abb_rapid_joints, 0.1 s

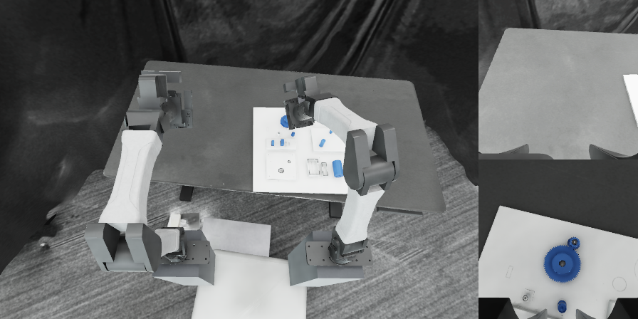R joints 14 112 83 -30 0 0, 436 -143 60, 50 12 -86, 24 -97 0, 34. L joints 0 73 72 -41 0 1, 342 248 229, 75 -1 -66, -2 -100 -1, 74. Camera -131 50 871, 47 1 -88, 1 -100 -1
T_ROB_R: MoveAbsJ [13.8,111.9,82.6,-29.7,0.2,-0.1], vmax, fine, tool0;
T_ROB_R: g_MoveTo 34.3;
T_ROB_L: MoveAbsJ [-0.3,73.0,72.3,-40.7,0.5,1.0], vmax, fine, tool0;
T_ROB_L: g_MoveTo 73.9;

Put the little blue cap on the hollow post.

T_ROB_R: MoveAbsJ [13.8,115.9,83.6,-30.4,0.6,0.3], vmax, fine, tool0;
T_ROB_R: g_MoveTo 34.8;
T_ROB_L: g_MoveTo 74.0;
